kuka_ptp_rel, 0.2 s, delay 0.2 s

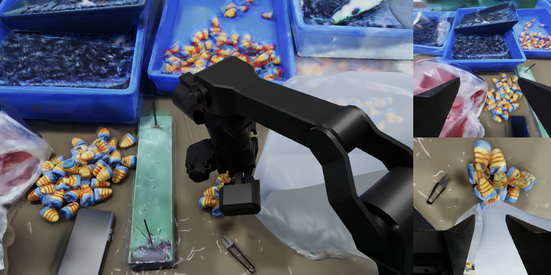R joints 37 124 102 -79 12 -49, 321 -118 73, -2 -28 -96, 100 -6 -1, 46. L joints -1 70 74 -44 1 1, 352 301 290, 77 -2 -64, -4 -100 -1, 86. Camera -7 -40 632, 61 0 -79, -1 -100 0

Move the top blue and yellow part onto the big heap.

R: PTP_REL {A1 -0.24, A2 -0.66, A3 -3.83, A4 3.25, A5 0.05, A6 -0.24}
